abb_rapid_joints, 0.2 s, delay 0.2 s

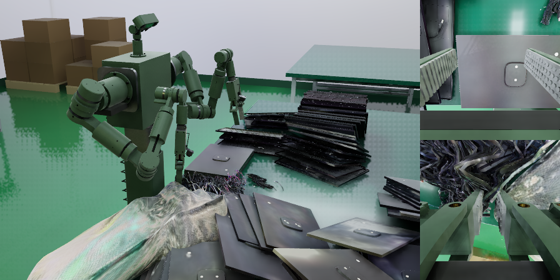R joints 147 -92 33 110 65 -136 -107, 285 -231 119, -2 -12 -99, 34 -93 11, 15. L joints -124 -121 116 -124 38 154 -2, 379 315 213, 21 0 -98, 0 -100 0, 82. Camera 944 -1676 871, -32 88 -34, 94 34 0
T_ROB_R: MoveAbsJ [147.2,-92.2,32.9,109.7,64.8,-135.9,-106.5], vmax, fine, tool0;
T_ROB_R: g_MoveTo 14.8;
T_ROB_L: MoveAbsJ [-124.0,-121.3,115.7,-124.0,37.8,153.7,-2.3], vmax, fine, tool0;
T_ROB_L: g_MoveTo 82.3;

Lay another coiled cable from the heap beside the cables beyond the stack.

T_ROB_R: MoveAbsJ [154.8,-98.7,40.8,106.5,73.4,-143.8,-100.7], vmax, fine, tool0;
T_ROB_R: g_MoveTo 10.4;
T_ROB_L: g_MoveTo 85.0;
